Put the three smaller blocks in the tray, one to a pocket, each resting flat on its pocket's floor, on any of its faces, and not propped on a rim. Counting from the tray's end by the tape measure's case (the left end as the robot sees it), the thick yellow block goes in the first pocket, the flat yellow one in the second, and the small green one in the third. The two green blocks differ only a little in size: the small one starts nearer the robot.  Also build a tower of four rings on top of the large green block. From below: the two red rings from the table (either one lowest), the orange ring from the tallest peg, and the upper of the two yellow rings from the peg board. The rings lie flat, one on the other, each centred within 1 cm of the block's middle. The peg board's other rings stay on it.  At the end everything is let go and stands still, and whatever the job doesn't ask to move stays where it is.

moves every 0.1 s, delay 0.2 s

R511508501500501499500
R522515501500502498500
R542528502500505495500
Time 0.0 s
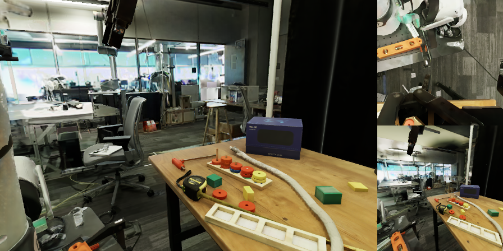C512 R458484361462593499454482587081e408422269

R558540501500507494500
R569548501499509492500
R574552500499510491500
R576553501498511490500
R576553501498512489500
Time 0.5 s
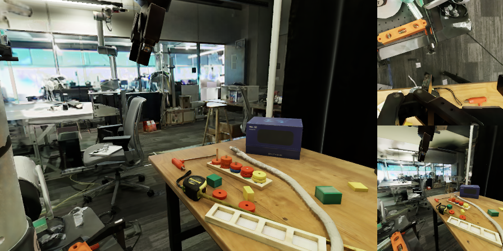C512 R476496362470595503462485591081e412419276

R575553501497512488500
R575553500497513488500
R574554501496514488500
R573555501495514489500
R570557502495513490500
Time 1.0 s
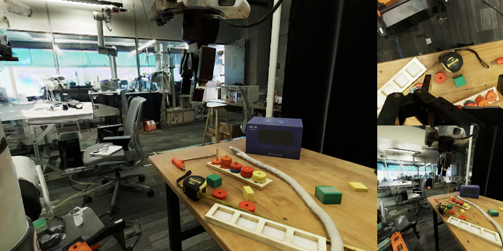C512 R504515364485599505475491596081e424414289

R567559503495513490500
R559558504495511492500
R551556505495509493500
R538550505497506495500
R528545505498504497500
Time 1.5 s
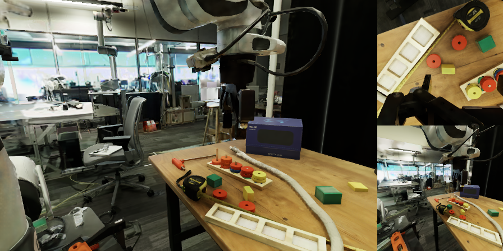C512 R525537363497600502489498599081e441412302

R518529504498503498500
R512515503
R508503503
R506498502
R505497501
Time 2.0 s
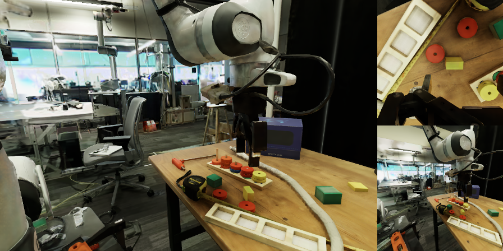C512 R531549364498600500492500600081e453414309

R504498499
R502499499
hold
hold
hold
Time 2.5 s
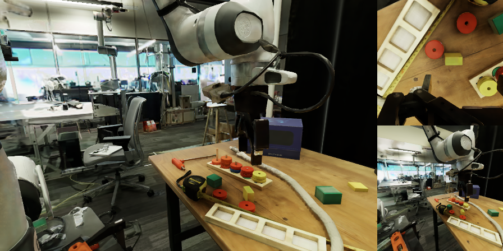C512 R532548365500600500493500600081e454414309

hold
R500511499501499500469
R500522498501499500469
R500532497500499500472
R499538496500499501482
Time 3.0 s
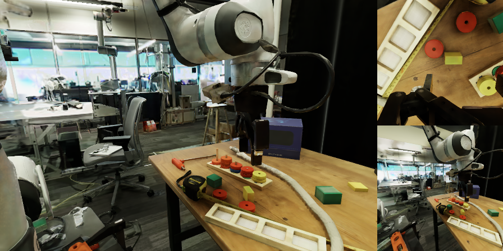C512 R533550365500600500493500600065e456415310

R499531496500499501491
R499528497
R500523497
R500521497
R500519496
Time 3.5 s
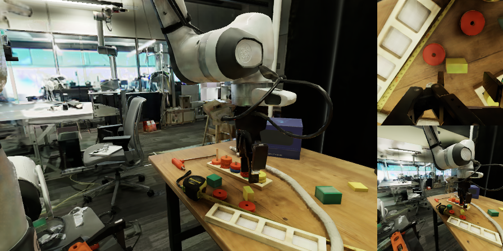C512 R533559365500600500493500600051e461417313

R500514496
R500512496
R500511496
R500511496
R500513496
